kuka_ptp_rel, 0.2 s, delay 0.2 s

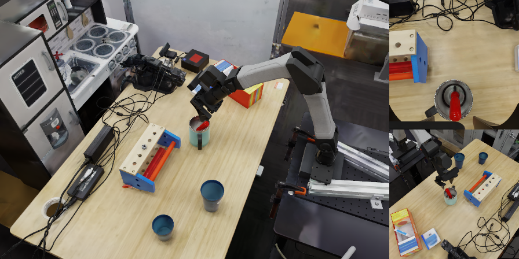R joints -3 117 81 -19 2 4, 474 -27 179, 57 -6 -82, -13 -99 -1, 60. Camera 170 835 1178, 24 -59 -77, -93 -37 -1

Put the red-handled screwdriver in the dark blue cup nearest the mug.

PTP_REL {A1 0.10, A2 -0.01, A3 0.09, A4 -0.19, A5 0.15, A6 0.02}
GRIP(60.6)
